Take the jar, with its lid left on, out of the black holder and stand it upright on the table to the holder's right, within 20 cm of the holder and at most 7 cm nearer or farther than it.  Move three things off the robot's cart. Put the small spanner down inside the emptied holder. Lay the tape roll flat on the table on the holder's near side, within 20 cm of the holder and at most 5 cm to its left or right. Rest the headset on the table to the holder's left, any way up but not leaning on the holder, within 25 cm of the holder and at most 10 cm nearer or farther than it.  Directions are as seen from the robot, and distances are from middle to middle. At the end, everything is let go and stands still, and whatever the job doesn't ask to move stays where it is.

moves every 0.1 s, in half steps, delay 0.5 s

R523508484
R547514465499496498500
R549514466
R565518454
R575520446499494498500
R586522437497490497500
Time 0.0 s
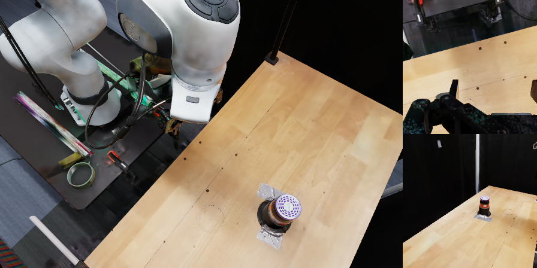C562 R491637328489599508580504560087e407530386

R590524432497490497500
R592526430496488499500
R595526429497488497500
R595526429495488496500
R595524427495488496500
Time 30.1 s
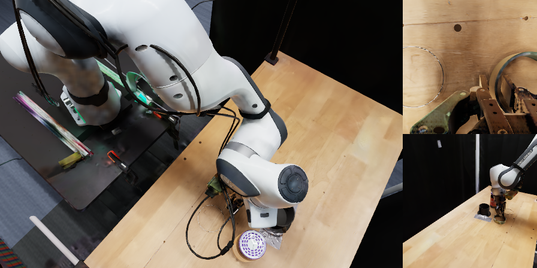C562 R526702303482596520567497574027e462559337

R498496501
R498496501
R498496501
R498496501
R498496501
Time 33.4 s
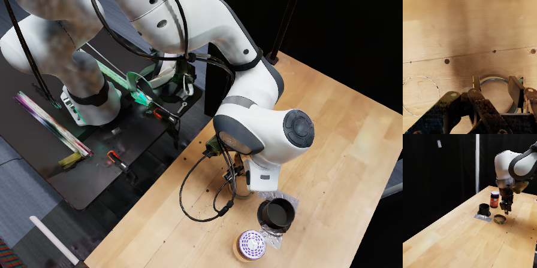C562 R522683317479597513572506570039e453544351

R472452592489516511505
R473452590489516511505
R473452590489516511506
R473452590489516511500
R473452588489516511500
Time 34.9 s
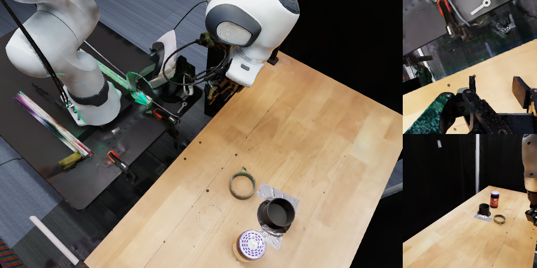C562 R510662365466594500585531542052e433532374

R460468605495520511500
R454470603495518511506
R452472603495518511506
R448476602495518511507
R447480601497518510500
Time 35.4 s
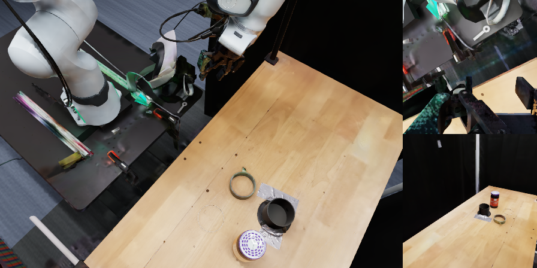C562 R505656381461592496587538530057e429531379

R443482598497516510500
R445484593499514510500
R456486575500510508500
R461488566502510507500
R465488557502508507500
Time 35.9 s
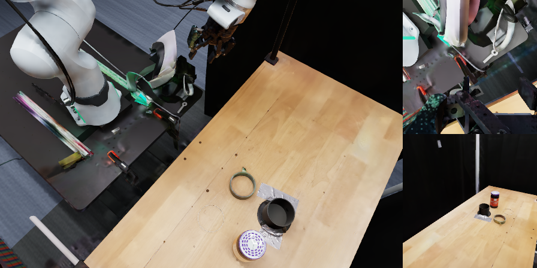C562 R497653397456590494588544518064e425530382

R466488555504508507500
R469488551504506507500
R474488549505506505500
R477488543505506505505
R480488542505506505505
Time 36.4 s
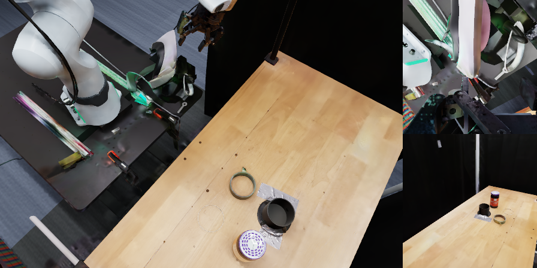C562 R489652409454588493588547511065e421530385

R480488540505504505500
R480488540505504505500
R482488541505504505500
R486486535507504506500
R489486532507502506500
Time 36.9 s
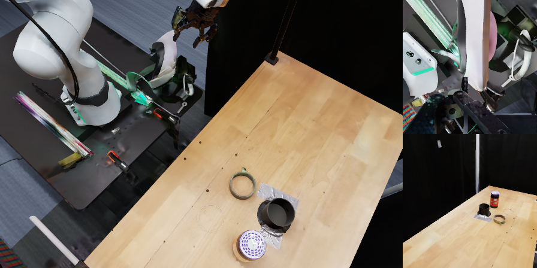C562 R484653413452588493587548507070e420530386

R492486529507502504500
R492486527507502504500
R492486527507502504500
R492486527507502504500
R495486524505500504500
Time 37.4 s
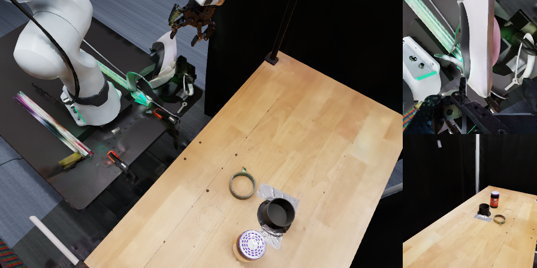C562 R483653415452587492587549506070e419530386

R500488516
R503492511
R505494505
R504498501
hold
hold
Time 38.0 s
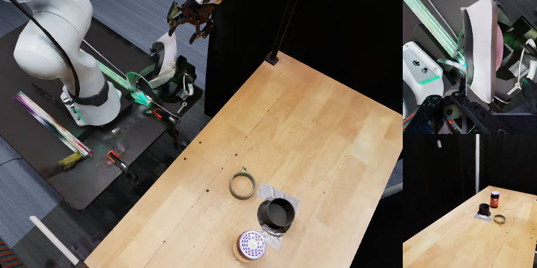C562 R481652418451587495587549506070e418530386

hold
hold
hold
hold
hold
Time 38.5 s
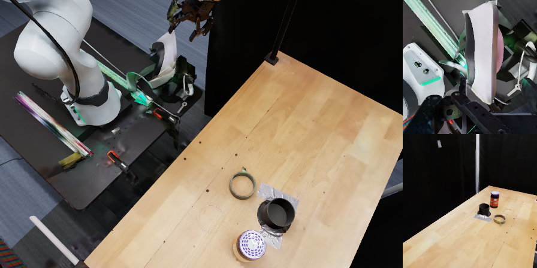C562 R481651419451587495587550507070e418530386

hold
hold
hold
hold
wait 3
R494510507
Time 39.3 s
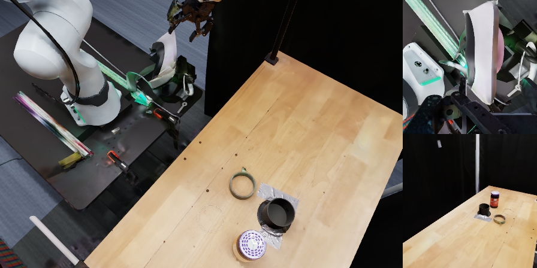C562 R481651419450587495586550507070e419530386

R485522515500502500500
R470548519
R457570521
R453578520
R455574512
R462564508497506495500
R470554504497506495495
R474546503497506495495
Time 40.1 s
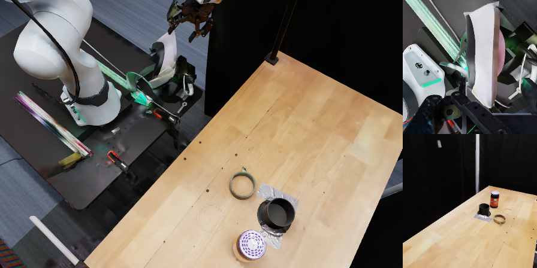C562 R480655420449586496585551508070e420530386

R482534505497504495500
R486524506496504493500
R492518506496504493500
R492514506496504493500
R493514504496504493460
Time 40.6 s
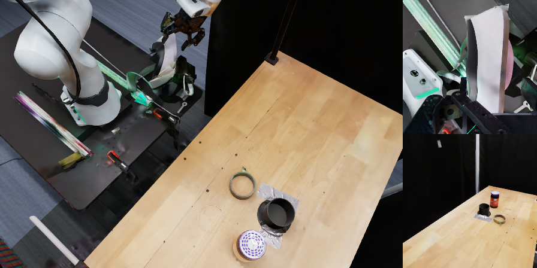C562 R474664421448585496585552508067e423530386

R493512504497504495460
R493510502497504495460
R496506501497504495460
R498502499499502498460
R502502499499502498462
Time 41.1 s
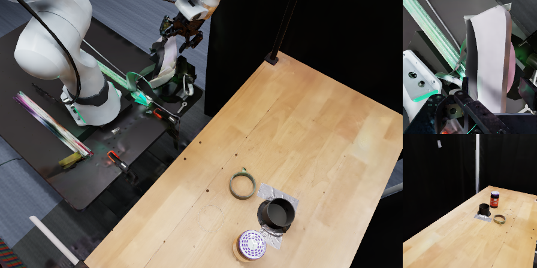C562 R473666421448585496585552508064e424530386

R502502499499500498462
R502502499499500498462
hold
hold
hold
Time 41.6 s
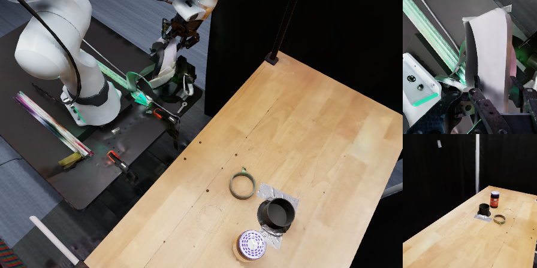C562 R472667422449586496586551506038e423530387

hold
R504486499
R506470500
R510444501
R510418501
R510404503
R506396502
R504416501
R500436500502498507490
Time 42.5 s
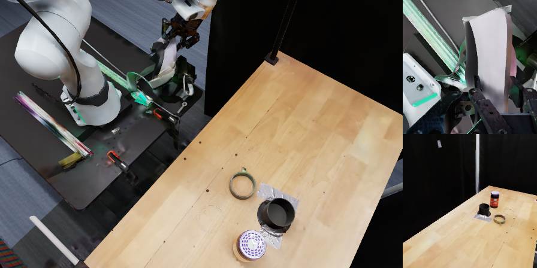C562 R472667422450587496586550505038e422530387

R498454499504498507490
R496464499504498509490
R496466499504498509490
R496468499504496509490
R496470501504496509490
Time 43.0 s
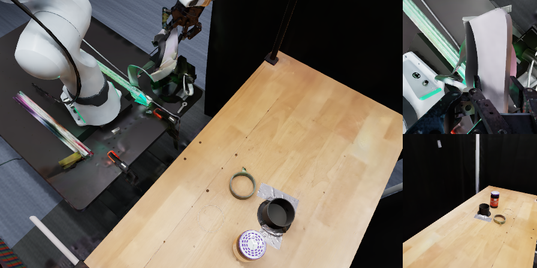C562 R474657422453588495588547504038e414530388

R494476500502496507490
R492486500500498506490
R492494498
R494500498
R496504499
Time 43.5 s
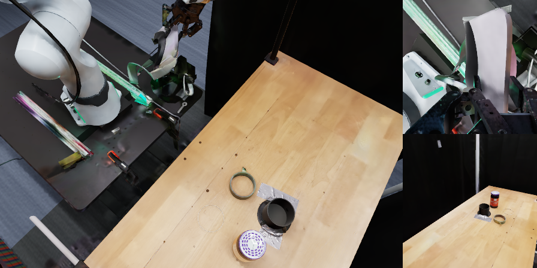C562 R475654422452588496588548504038e412530388

R498504499
R498504499
R513498491500494500490
R525490484498490501490
R550482470495480503490
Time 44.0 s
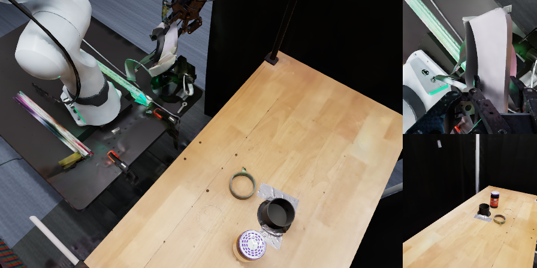C562 R474652422450586496586550505038e412530388

R573476456493472504490
R590482446490464507490
R597490444489460509490
R599502443489458511490
R599512443488456513490
R599516443486452513490
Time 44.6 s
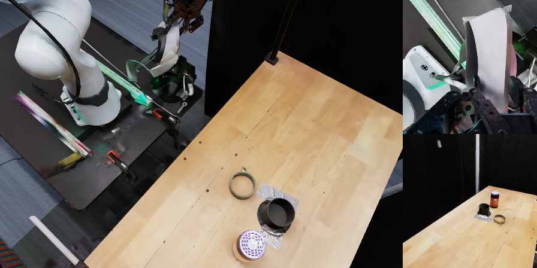C562 R477649420451587492586550511038e415530387

R599518443486450513490
R599520445486448513490
R598518447487446511490
R598518449487446511490
R597516450487444511490
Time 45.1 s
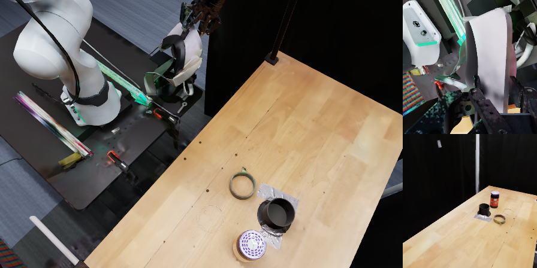C562 R490647410452584475580554527038e427531385

R595516452487444511490
R594516454487442511490
R594518454485442510490
R594520454485442510490
R594520454485442510490
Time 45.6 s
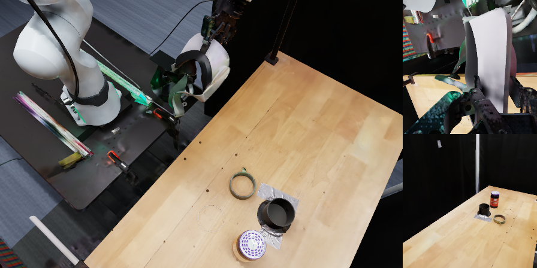C562 R507650398458578453563562546038e444535383

R594522454485440508490
R597524452487440509490
R598528455488440507490
R599532457490440507490
R599536457490440507490
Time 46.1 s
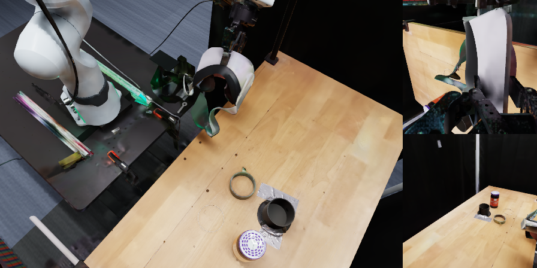C562 R520652388471571436544569557038e452539382

R595540458490440507490
R592542460490440507490
R589544458492442508490
R588544460492444508490
R586544460494448507490
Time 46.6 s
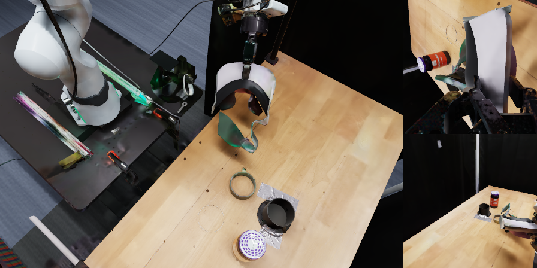C562 R536655376491563423518577561038e457542380

R586544462494450507490
R583546463496456507490
R583546463496462505490
R584546466499470504490
R590546467501478502490
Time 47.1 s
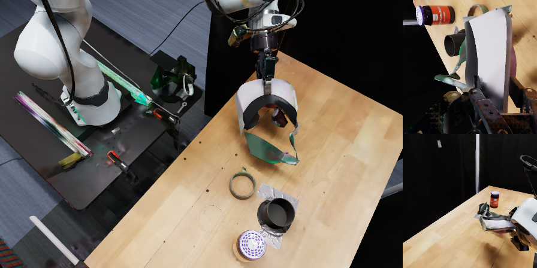C562 R550660366509558419499582558038e461545378

R593548466504482501490
R595550466504486501490
R595556466506486502490
R594562468506486502490
R586572476504486501490
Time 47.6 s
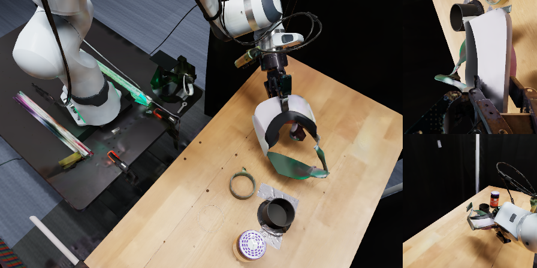C562 R562665355521554419487584553038e466549374

R577578484504486499490
R560568500504486499490
R549568512504486499490
R541562518504486499490
R536558520504486499490
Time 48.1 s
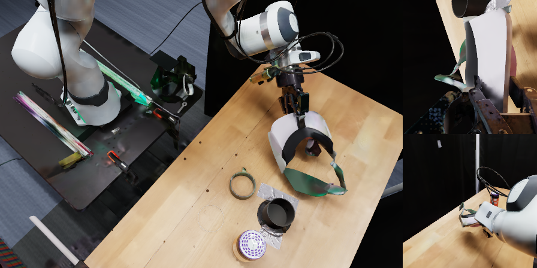C562 R575671343521554419486584553038e474557370

R533554522504486499490
R531550523505486497490
R528540525503488497490
R526538526503488497490
R525536528504488495490
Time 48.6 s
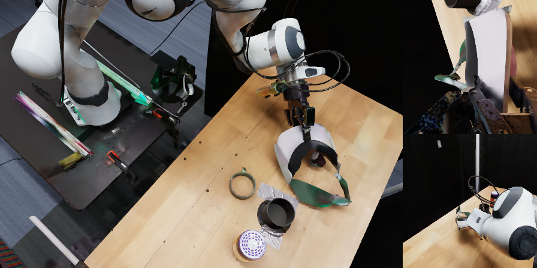C562 R579681339521555419485584553038e479565368

R523532527504488495490
R523534527504488495490
R523536527504488495490
R523534527504488495490
R523530529504488495490
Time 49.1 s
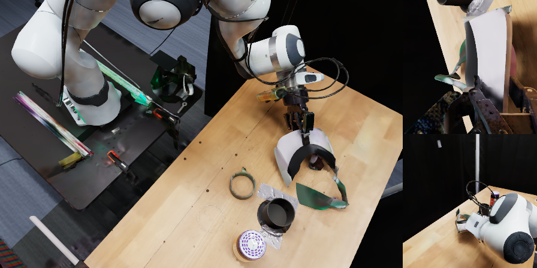C562 R580685338521555419484583553038e482568367

R523526529504488495490
R523522529504488495523
R522520527504488495523
R522520527504488495523
R516520525504490495517
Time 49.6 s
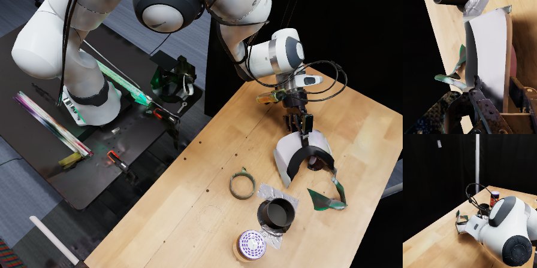C562 R580687338520555419483583553038e482569367

R509520519505494497508
R501520513
R495518503
R494514498
R497508497
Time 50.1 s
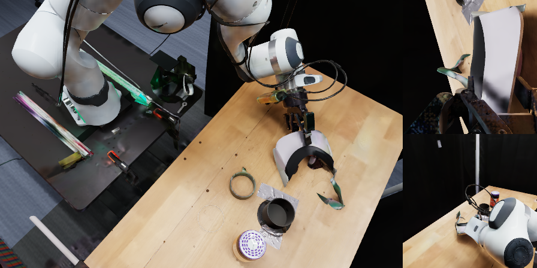C562 R582688340524555420483584552057e483570368

R498502499
hold
hold
hold
hold
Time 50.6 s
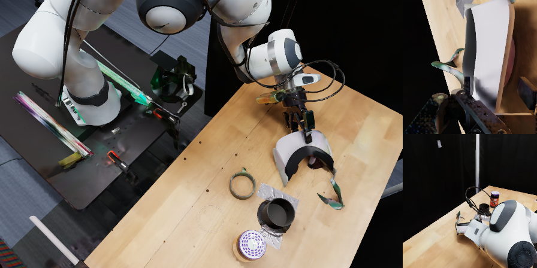C562 R583690342526556421483583553061e483571368

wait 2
R494490513
R488482528
R480466548
R470450562
R448442568499502504500
R425440568498502508500
R402450560501498513495
R386460549503496518495
R377468538504494522494
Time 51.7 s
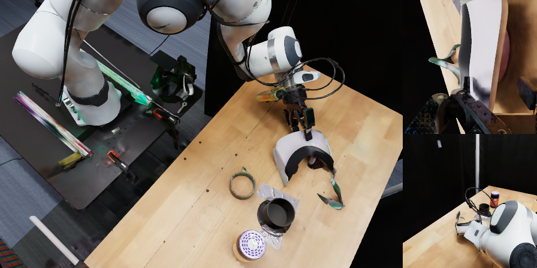C562 R584689347528557423483582555061e483569369

R374474533508490525500
R374478533511488528495
R375478531513486529500
R375478529514486531494
R375476531514486531500
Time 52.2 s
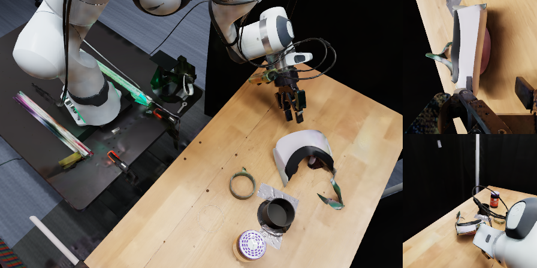C562 R576684359527561425479580557056e478563372

R377476532514484531495
R377478532514484531500
R377478532514484533495
R377478530516482533500
R379478530516482533495
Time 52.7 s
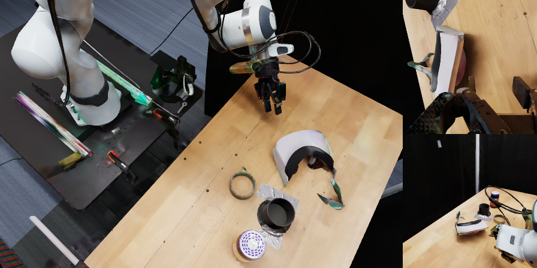C562 R557683368523571433462569561048e469552372

R380480528516482532500
R380482528516482532495
R380484528516482532500
R382488527514482531494
R383492525515482529500
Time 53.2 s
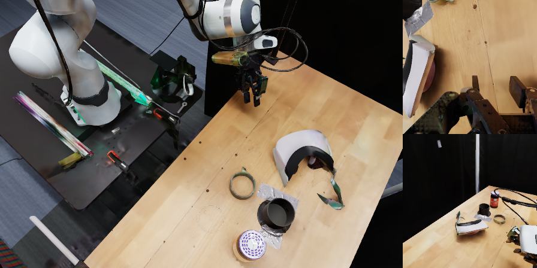C562 R540682376515582444444554564042e458543373

R385498526515482529494
R385502526515482529500
R387506524515484527495
R391512525513484527500
R393516524512486524495
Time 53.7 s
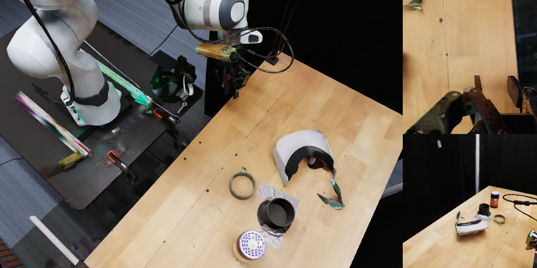C562 R524682384505589454431536562035e449538375

R400518522511486522500
R420514513508490517500
R431514508507492512500
R440512506506492510500
R445510505506494510500
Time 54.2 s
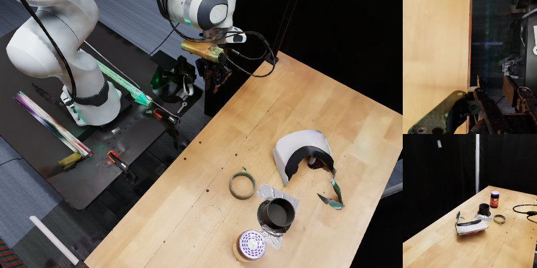C562 R505685392493593465420515557028e443535378

R449508504504494509500
R455506504502496509500
R460506503502496507500
R462506504502496507500
R462506504502496507500
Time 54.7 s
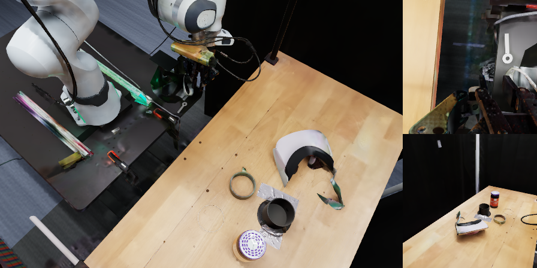C562 R496689396487594469416507554026e441534379

R463506504502498507500
R465506505502498507500
R470504504
R472504503
R477502502
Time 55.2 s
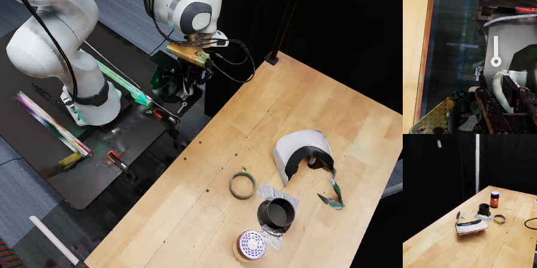C562 R491691397485594470415503552026e441534380

R477502502
R477502500
R477502500
R482500499
R490498499
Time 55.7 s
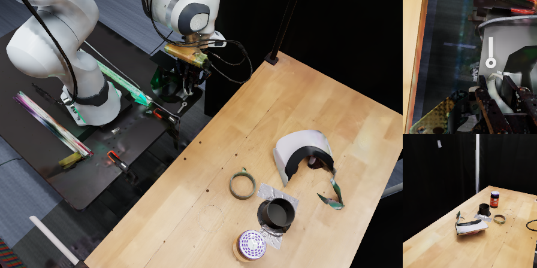C562 R489691398484594471414502552026e441534380

R497498497
R501496496
R502496494
R504496495
R503496497
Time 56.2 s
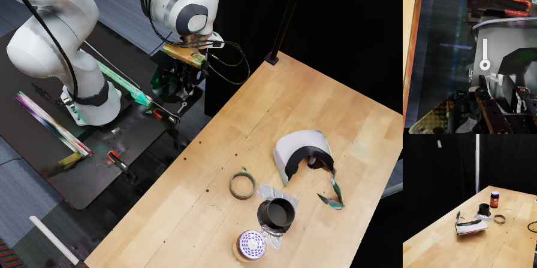C562 R486692398482594472414499552026e441534380

hold
hold
hold
hold
hold
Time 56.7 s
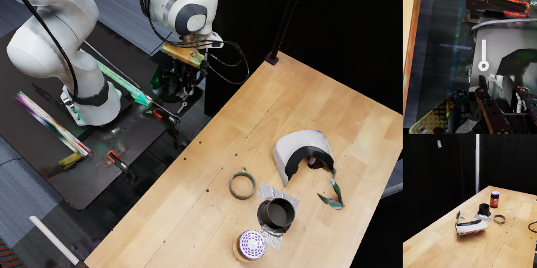C562 R486692398482594471414500551026e441534380

R497504495
R494508490
R493508490
R493510488
R494510486
R494510484
R495512482
R497512481
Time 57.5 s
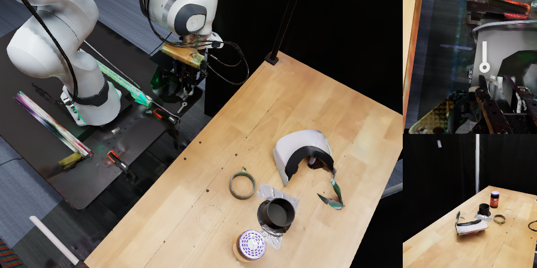C562 R486692397482594471414500552026e440534380

R497512481
R497512481
R497514481
R499514481
R499516481
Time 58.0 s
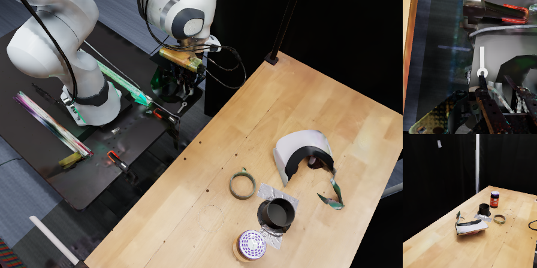C562 R484693395481594472415499553026e440534380

R499518481
R499518483
R496522486
R495524488
R494526490
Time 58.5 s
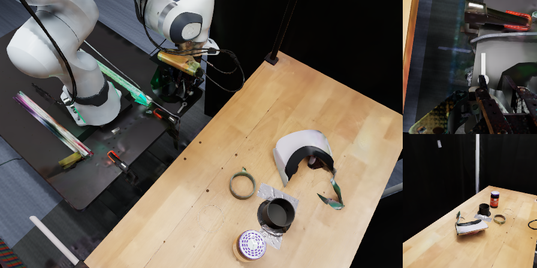C562 R483694392482594471414499551026e440534379

R496528491
R496530493
R498530493
R497532495
R497532495
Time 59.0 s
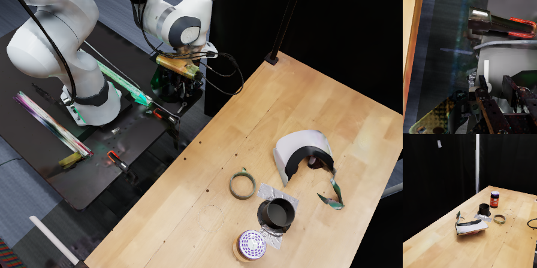C562 R482696390483594471414500550026e441534379

R497532497
R499532498
R500534500
R502532501
R502534501
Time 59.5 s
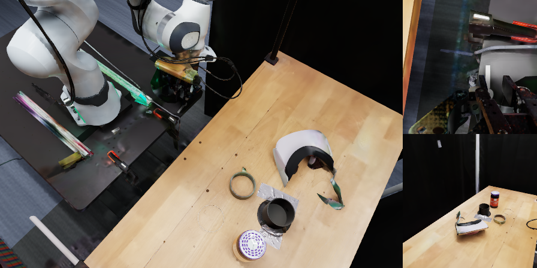C562 R481698388483594470413500550026e444535377

R505534504
R507532504
R509534507
R509534507
R510532507
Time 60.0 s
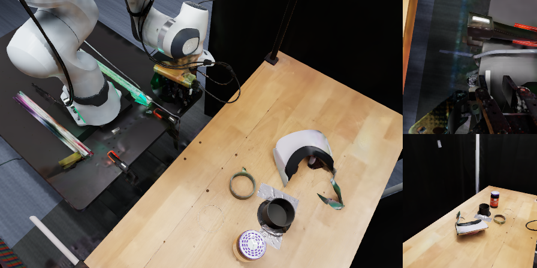C562 R479701386482594471414500550026e448537375

R510530507
R512530508
R512528508
R512530510
R510530509
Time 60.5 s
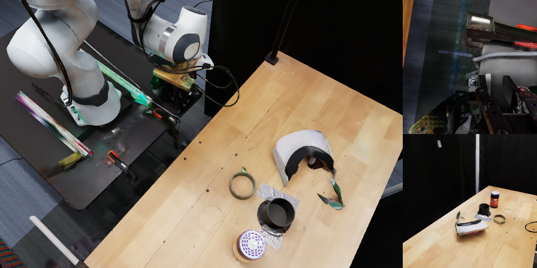C562 R479704385482594471414499550026e451538373

R510530509
R510530507
R510530507
R510530507
R510532507
